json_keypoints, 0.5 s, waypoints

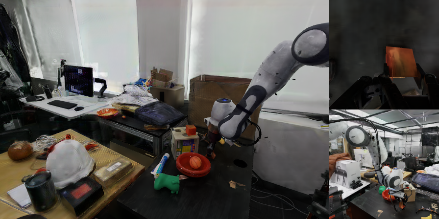R 662 -134 41, 13 -9 -99, -31 94 -13, 41. Camera 244 584 604, 71 -61 -35, -65 -76 1
{"arm": {"points": [646.9, -123.4, 159.8, 671.9, -163.0, 45.2, 653.0, -105.2, 37.5]}}

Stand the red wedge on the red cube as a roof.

{"arm": {"points": [646.2, -124.6, 245.9, 663.6, -145.3, 128.5, 656.9, -124.8, 125.9]}}
